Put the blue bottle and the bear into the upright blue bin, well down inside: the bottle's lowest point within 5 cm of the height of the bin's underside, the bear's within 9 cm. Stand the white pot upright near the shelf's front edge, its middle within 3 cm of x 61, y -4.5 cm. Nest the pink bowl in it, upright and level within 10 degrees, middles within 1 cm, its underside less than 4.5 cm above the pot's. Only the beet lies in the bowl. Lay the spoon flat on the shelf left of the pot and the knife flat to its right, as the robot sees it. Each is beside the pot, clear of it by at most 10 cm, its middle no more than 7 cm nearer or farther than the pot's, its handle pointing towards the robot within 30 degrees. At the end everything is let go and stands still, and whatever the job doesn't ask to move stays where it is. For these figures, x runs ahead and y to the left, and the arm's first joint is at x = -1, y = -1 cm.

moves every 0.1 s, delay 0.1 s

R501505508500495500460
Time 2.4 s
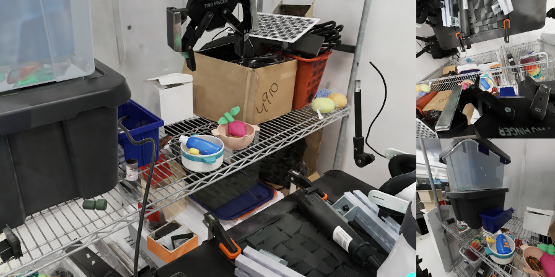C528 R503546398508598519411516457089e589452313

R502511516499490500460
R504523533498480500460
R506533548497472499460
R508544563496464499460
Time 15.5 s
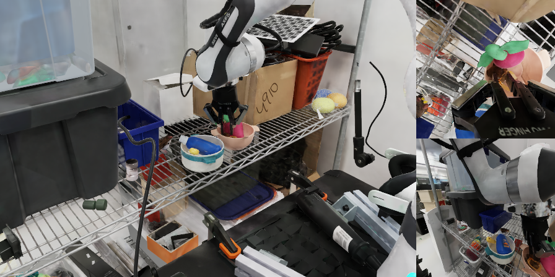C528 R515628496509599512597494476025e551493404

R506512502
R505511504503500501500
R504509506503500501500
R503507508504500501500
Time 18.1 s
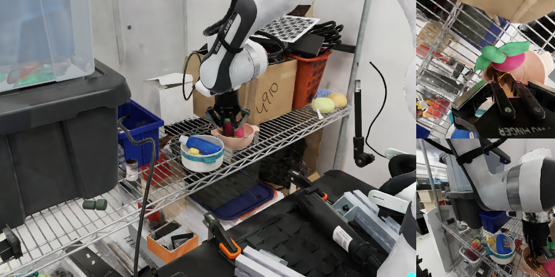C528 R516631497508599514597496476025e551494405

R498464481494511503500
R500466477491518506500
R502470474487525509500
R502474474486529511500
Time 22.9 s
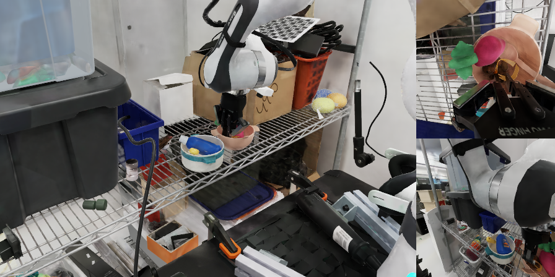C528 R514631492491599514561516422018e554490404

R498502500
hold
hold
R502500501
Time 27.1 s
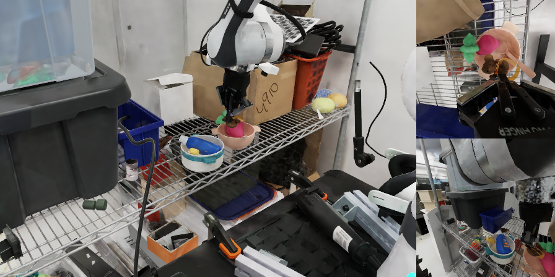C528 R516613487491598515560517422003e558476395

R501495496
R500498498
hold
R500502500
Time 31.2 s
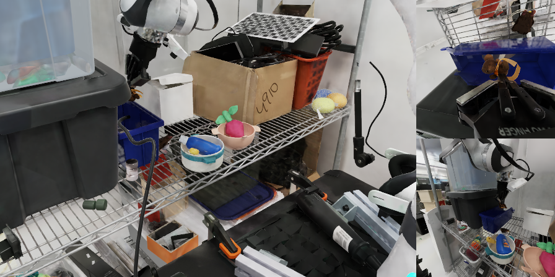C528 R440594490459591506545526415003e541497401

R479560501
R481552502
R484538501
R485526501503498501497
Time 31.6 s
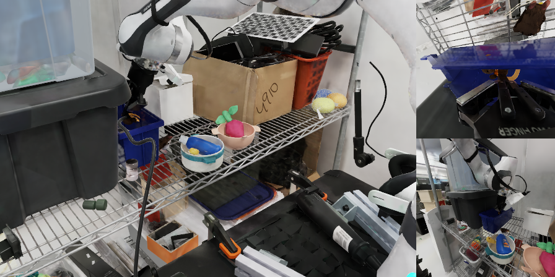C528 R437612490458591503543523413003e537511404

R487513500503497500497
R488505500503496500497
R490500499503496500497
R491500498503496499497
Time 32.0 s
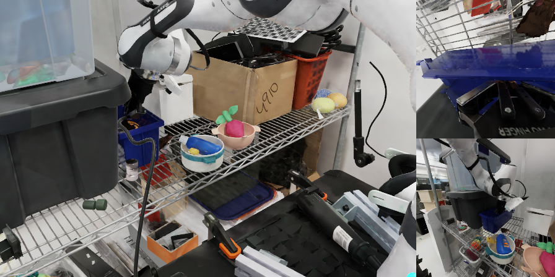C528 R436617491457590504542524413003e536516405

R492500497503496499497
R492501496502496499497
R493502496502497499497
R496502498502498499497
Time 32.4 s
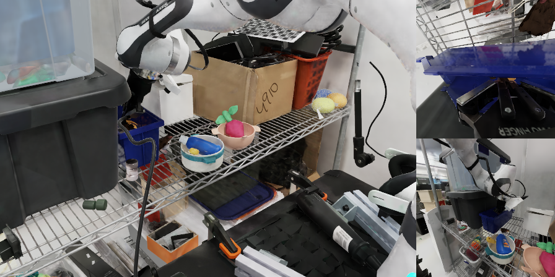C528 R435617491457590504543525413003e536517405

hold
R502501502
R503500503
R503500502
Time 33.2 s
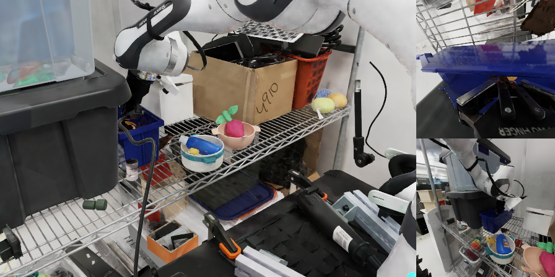C528 R434617491457590505545526415003e535517404

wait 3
R501500499499500499533
R501500499499500499533
R501500499499500499531
R501500499499500500521
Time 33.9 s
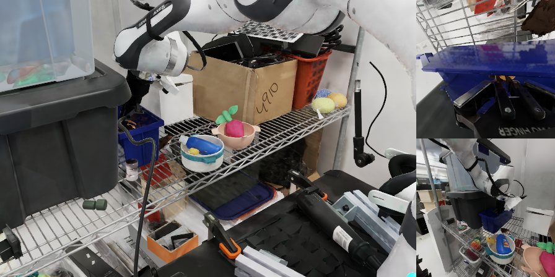C528 R434617491458590505545526415015e535517404

R501491499499500500512
R501483499
R503469498
R506457496
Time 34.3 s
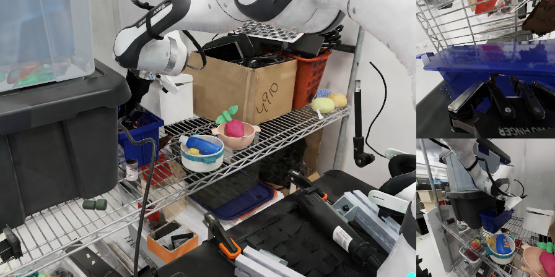C528 R434617491457590506545527415036e535517404

R514446494498501498500
R522440492496502497500
R537448495494507494500
R550459499493512491500
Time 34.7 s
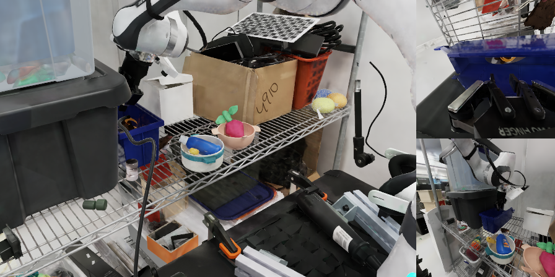C528 R434602493457590508544528415036e537508403

R571478496490521486500
R586492490488529482500
R595506475487535478500
R598513462486538476500
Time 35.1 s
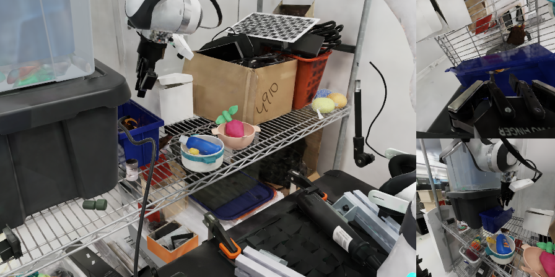C528 R452595496470595508527517405036e541496400

R584519447488535478500
R570521438489532481500
R550518442492524486500
R537514449493518489500
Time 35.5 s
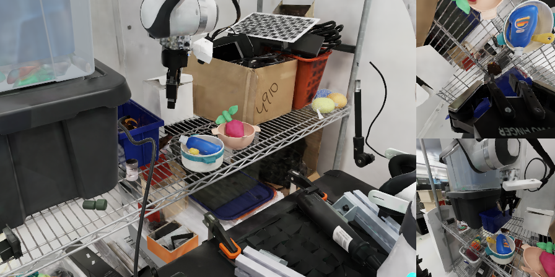C528 R475602486492600504496504400036e542486395

R524505465496510493500
R516499477497506496500
R510496486498503498500
R507495490
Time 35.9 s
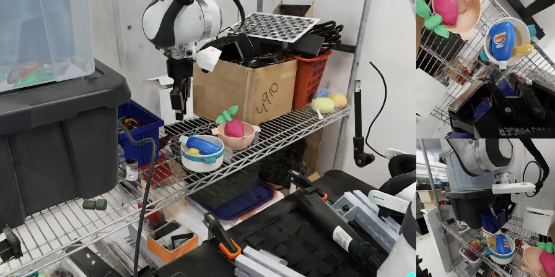C528 R481606478499600501485501401036e541482391

R506496491
R505496491
R504497492
R502497493
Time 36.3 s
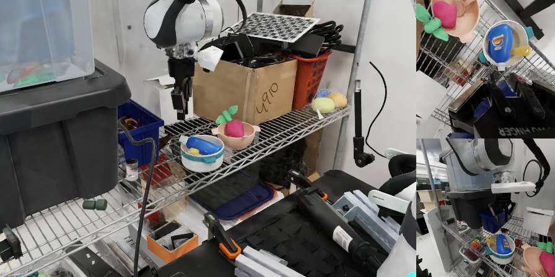C528 R482605477500600501484501401036e541481391

R501498496
R500499498
hold
hold
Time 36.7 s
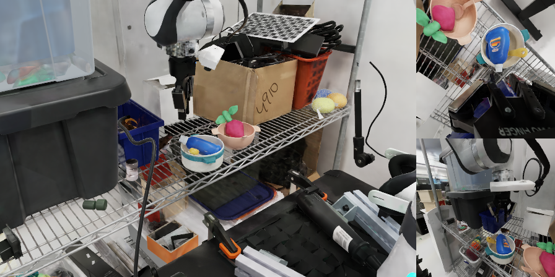C528 R482604475500600500483500401036e542480390

R498501500
R498501500
R498501500
R499501501
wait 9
R499513500
R498524499500499500500
R498543498
R496557499501498501500
R496555502
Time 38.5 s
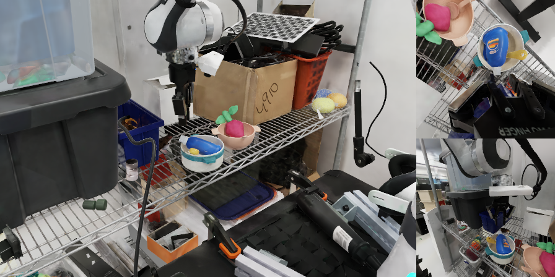C528 R483610473502600498484499401036e541482391

R496547504
R495528507
R494512509502499502500
R495502510
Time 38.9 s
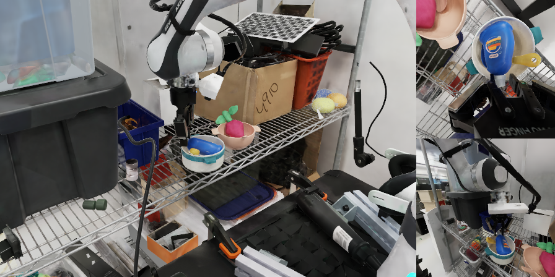C528 R483623472502600498485498401036e539489395

R496500508
R497501507
R497502506
R497502505
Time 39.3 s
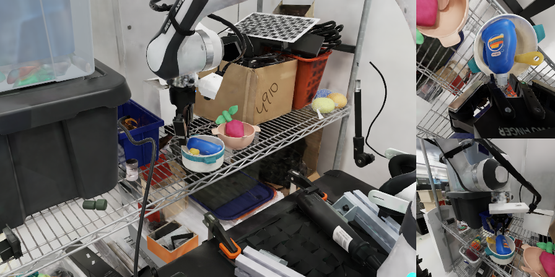C528 R482623473501600498485499401036e539489395

R498502504
R498502503
R499501502
hold
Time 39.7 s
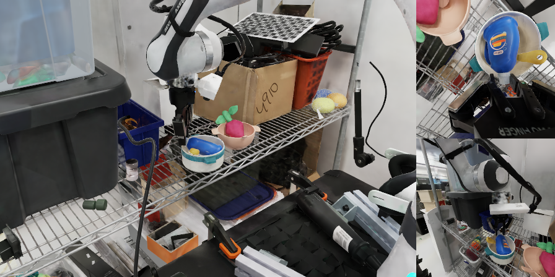C528 R482624474500600499485499401036e538490396

hold
hold
hold
R500500499500500500464
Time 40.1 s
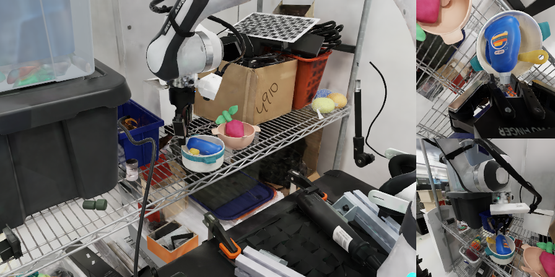C528 R482624474500600500486500401036e538490396

R500500499500500500464
R501500498500500500467
R501501498500500500477
R502501497500501499479
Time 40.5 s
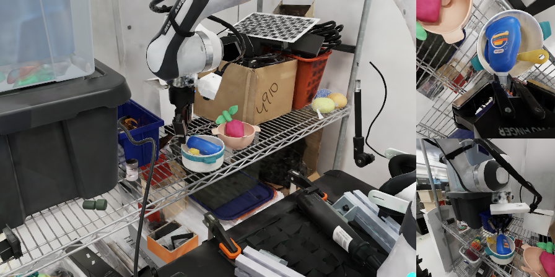C528 R481623475500600500486500401021e538490396

R502501497500501499479
R502493496500501499479
R503486495
R504472494
R505458492
R507444490
R509435487
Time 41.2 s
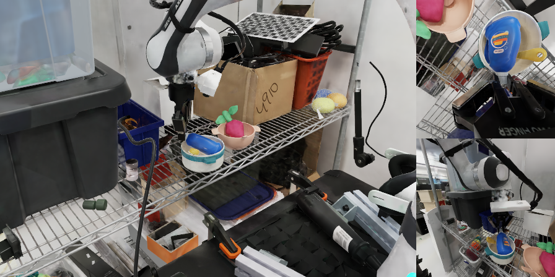C528 R481621475499600501486501401021e539489395

R511440486
R511449485
R511467486
R510481487
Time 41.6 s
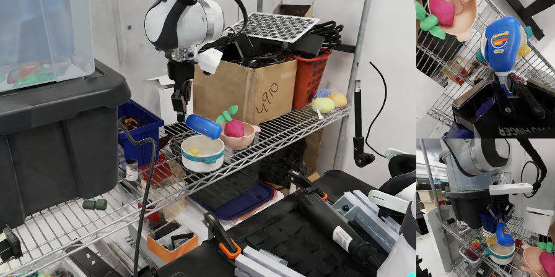C528 R481605475499600502486501401021e542480390

R508490489
R507493490
R506492492
R505491493
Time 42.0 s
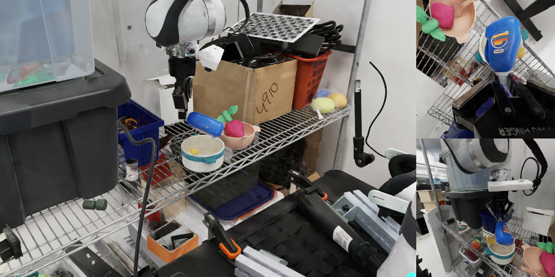C528 R482603473499600501486501401021e543478389

R505491494
R504492495
R502494497
R501498498
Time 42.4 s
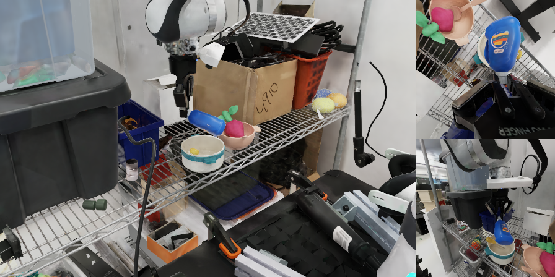C528 R483601472501600500486500401021e544476388

hold
R500503501
R499503501
R499502502
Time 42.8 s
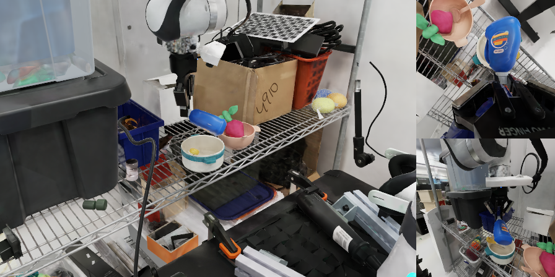C528 R484601471501600500485500401021e544476387

R499501502
R499501503
R499501503
R499501503
R499501503
R499501503
R498501502
R498501502
R498501502
R498501502
R498501502
R490494503500499502490
R482488504499498504490
R465471506497495510490
R453457506495493515490
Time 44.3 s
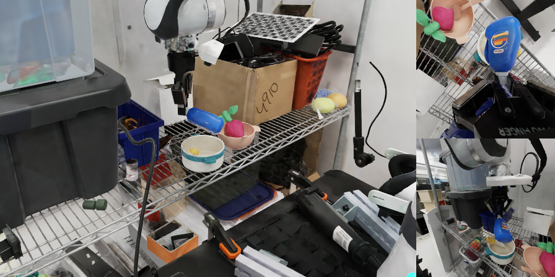C528 R481599473499600501486501401021e545476388

R445441505491488525490
R441430505488484533490
R443428505486481539490
R446430505486480542490
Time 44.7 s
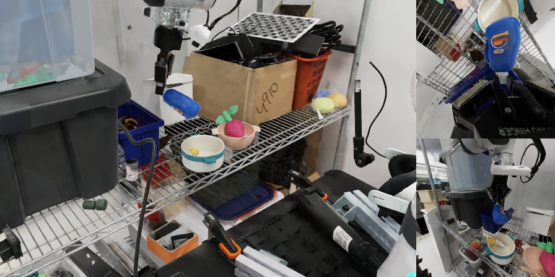C528 R467586475481598496494494400021e547476390

R449452504486479544490
R450473503486478546490
R454496502487479544490
R457509503487481542490
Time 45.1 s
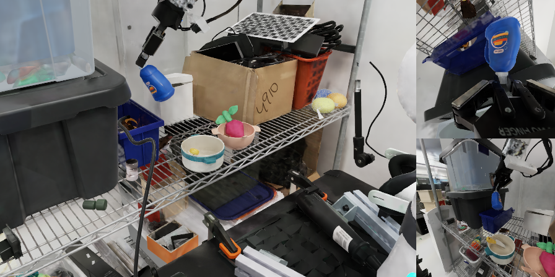C528 R453567476443578474520483404021e556481398

R462525501490486533490
R465534498493489527490
R469546493496493517490
R471553488498495511490
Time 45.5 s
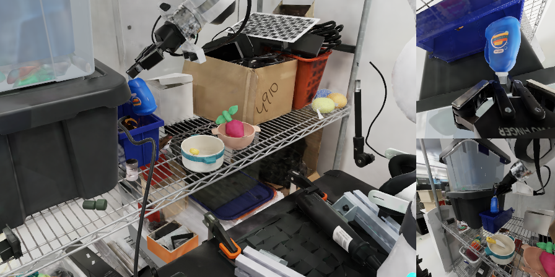C528 R446576477428557460537482409021e558499410

R474553486500496505490
R475552487503496500490
R476550489506496497490
R479550490508495493490
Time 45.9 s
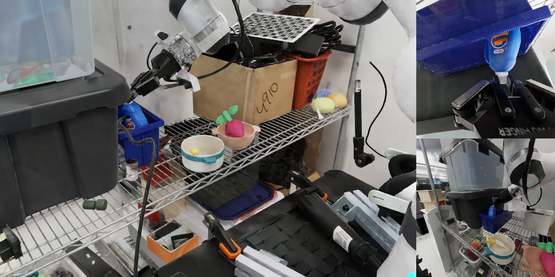C528 R442593474427553456541482410021e555511413

R483543492507496494490
R485536494506497496490
R488523496504498498490
R492514498504498499490
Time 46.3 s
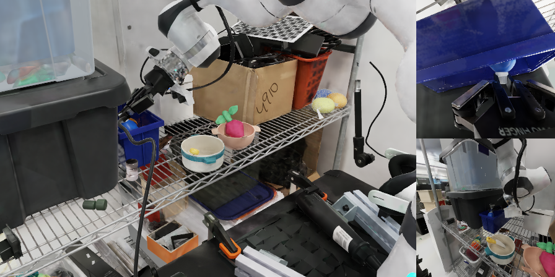C528 R439604471431558457542483411021e551517412

R493507499504498499490
R494504499504498499490
R493504497503498499490
R493505496503498499490
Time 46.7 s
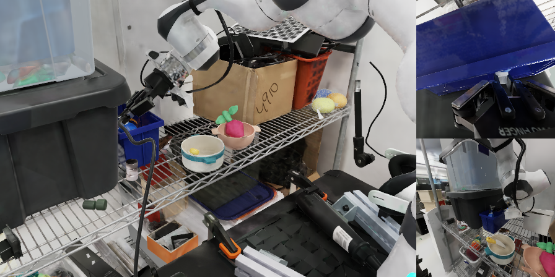C528 R438606472431559457541483411021e550519412

R493505495503498499490
R495503497
R497501499
hold
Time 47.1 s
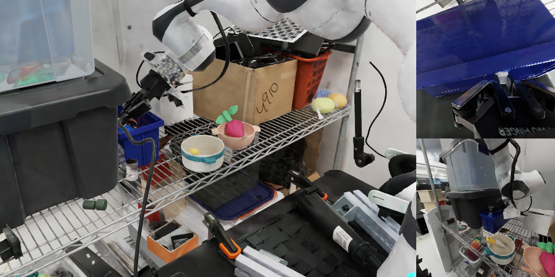C528 R436607471433561457543485411021e548519412

R502499502
R502498501
R501498500
R500498499
